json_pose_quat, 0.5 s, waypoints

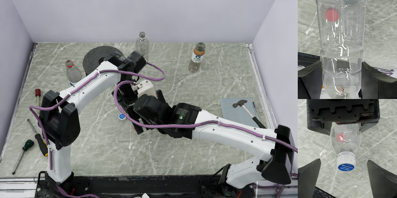R 209 -2 202, 66 33 -67, 51 -86 8, 78. L 268 27 137, -2 -17 -99, 57 -81 13, 53. Camera -176 13 948, 52 -3 -86, -2 -100 2
{"right": {"position": [0.209, -0.002, 0.202], "rotation": [0.073, -0.876, -0.258, -0.400], "gripper": 0.078}, "left": {"position": [0.268, 0.027, 0.137], "rotation": [0.079, 0.951, 0.298, -0.034], "gripper": 0.053}}

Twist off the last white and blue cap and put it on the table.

{"right": {"position": [0.209, -0.008, 0.198], "rotation": [0.080, -0.876, -0.260, -0.398], "gripper": 0.055}, "left": {"rotation": [0.081, 0.951, 0.297, -0.032], "gripper": 0.040}}
